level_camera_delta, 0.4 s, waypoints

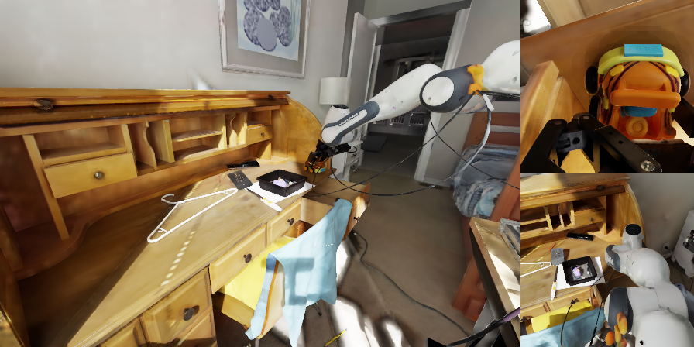R 299 367 1116, -16 91 39, -85 8 -53, 72. Camera 404, -1 35 94, 100 2 0

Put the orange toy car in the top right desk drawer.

R514403472500500500460
